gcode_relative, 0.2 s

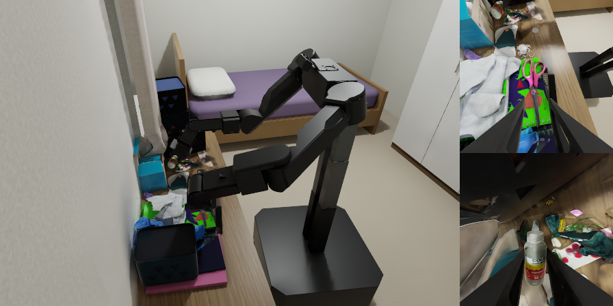R 639 -152 46, 45 -23 -86, -84 20 -50, 34. L 507 251 123, -6 -66 -75, -100 7 2, 40. Camera 496 1074 904, -9 -82 -56, -99 11 0

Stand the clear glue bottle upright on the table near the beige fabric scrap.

T1 G91 G1 X-0.4 Y0.2 Z-0.7 A0.1 B0.1 C0.0 S24.2
T2 G91 G1 X0.0 Y0.0 Z0.0 A0.0 B0.0 C0.0 S40.9
